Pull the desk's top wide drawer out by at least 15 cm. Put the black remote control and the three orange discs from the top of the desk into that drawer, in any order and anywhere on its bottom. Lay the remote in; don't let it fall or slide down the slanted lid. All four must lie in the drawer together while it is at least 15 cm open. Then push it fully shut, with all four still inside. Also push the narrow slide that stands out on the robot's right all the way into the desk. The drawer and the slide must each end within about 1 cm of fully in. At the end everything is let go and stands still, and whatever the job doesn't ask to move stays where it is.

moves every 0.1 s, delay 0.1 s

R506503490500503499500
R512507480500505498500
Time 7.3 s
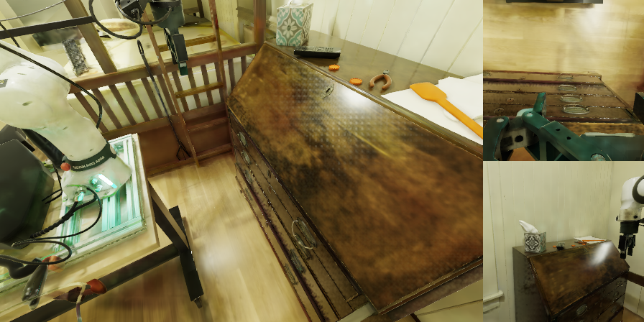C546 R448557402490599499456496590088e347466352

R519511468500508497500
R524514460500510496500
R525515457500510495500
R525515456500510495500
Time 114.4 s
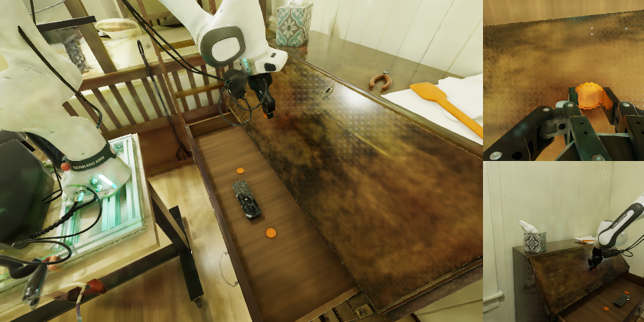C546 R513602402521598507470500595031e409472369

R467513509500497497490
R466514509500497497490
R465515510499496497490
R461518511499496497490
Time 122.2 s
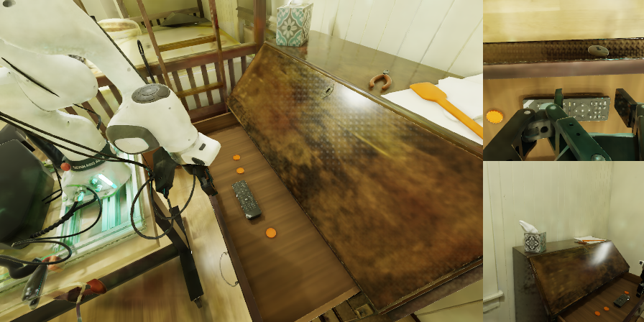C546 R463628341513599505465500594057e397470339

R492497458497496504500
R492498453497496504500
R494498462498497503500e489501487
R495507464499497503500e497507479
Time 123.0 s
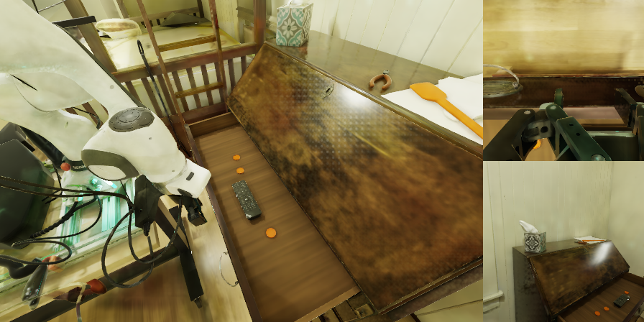C546 R457631321509600501463502593057e395472331

R510544495
R517543502
R524541504
R529529505
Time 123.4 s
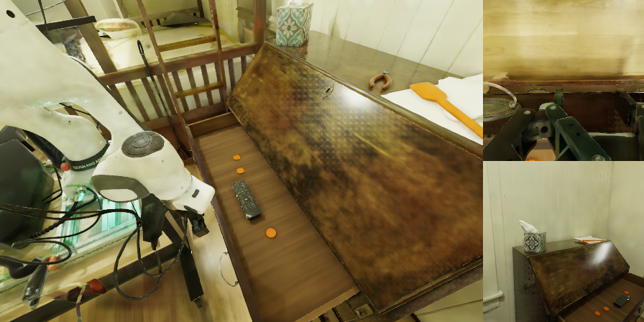C546 R458644320508600503462500593057e406480325

R532518505
R536509506500500497500
R539503506501500495500
R544501509502500492500
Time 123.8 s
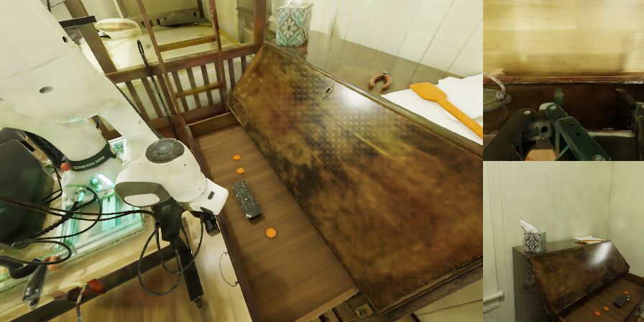C546 R465649323508600503462500592057e414486324

R553500513504501488500
R559500517505501486500
R565499519506501484500
R568499520506501484500
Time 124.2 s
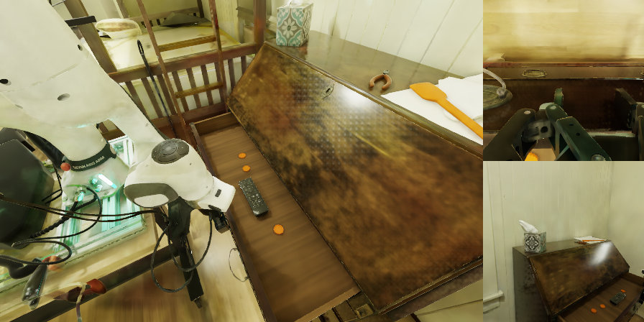C546 R473649326516599506462501592057e416488323

R567499520506501484500
R567498520506501484500
R568498520506501483500
R566497519506501484500
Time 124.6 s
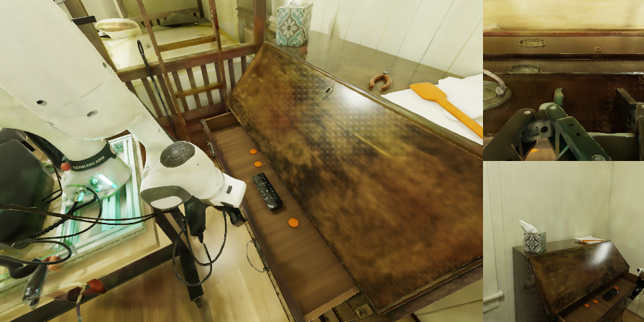C546 R488649332530595512462501592057e421495321

R567497520506501483500
R568496520507501483500
R567496519506501483500e516534489
R565496518506501484500
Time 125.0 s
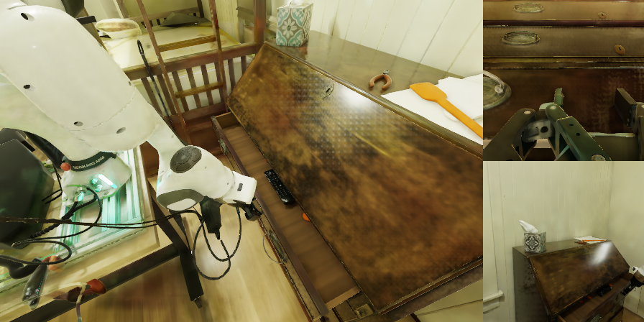C546 R502649338542589517462500593057e426502319

R560496516505500485500
R553495514504500486500
R546496510504500488500
R535496506502500491500
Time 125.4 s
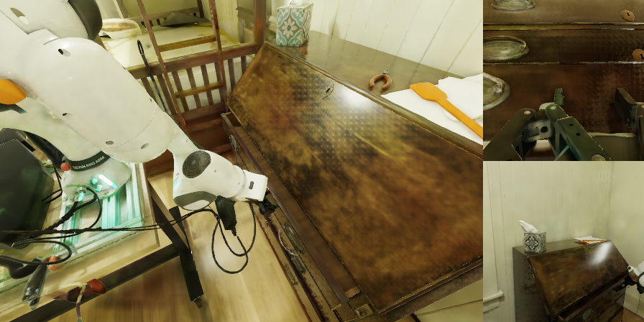C546 R513649343551583521462499593057e429509317

R531496504501500493500
R528496503500500494500
R527496502500500495500
R524496501500500495500
